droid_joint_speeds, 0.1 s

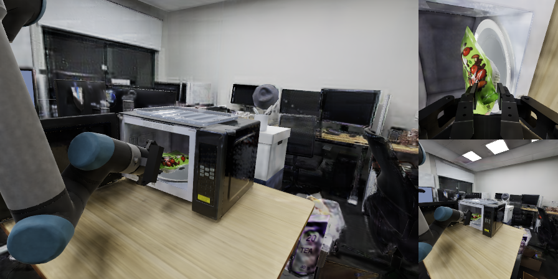R joints -217 -57 134 -219 -42 60, 601 -52 111, 86 28 -42, -39 -13 -91, 26. Camera 154 -580 375, 78 58 -24, 61 -79 6

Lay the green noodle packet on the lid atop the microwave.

[-0.20, -0.70, 0.52, 0.51, -0.13, -0.23, 1.00]
